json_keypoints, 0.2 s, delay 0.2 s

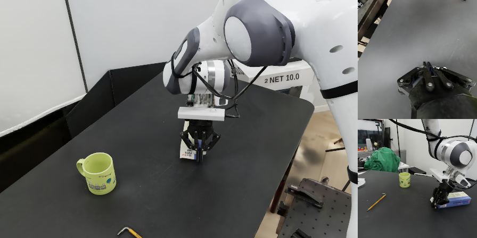R 466 -249 24, -23 40 -89, 92 40 -6, 8. Camera 147 381 751, 42 -66 -63, -85 -53 0
{"arm": {"points": [493.2, -297.0, 130.8, 452.8, -254.5, 25.1, 478.6, -243.3, 23.5]}}

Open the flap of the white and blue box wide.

{"arm": {"points": [514.5, -320.8, 120.1, 465.1, -246.0, 39.2, 490.4, -234.7, 39.0]}}
